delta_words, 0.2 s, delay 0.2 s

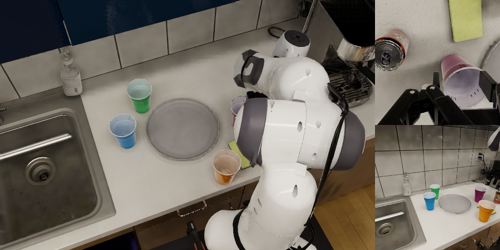R 242 1121 774, -11 99 5, -97 -10 -24, 53. Camera 1427, 0 85 53, 100 0 0

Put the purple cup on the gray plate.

R left 32 down 20 away 39 tipnear 2 ccw 5 tipright 5 open 1
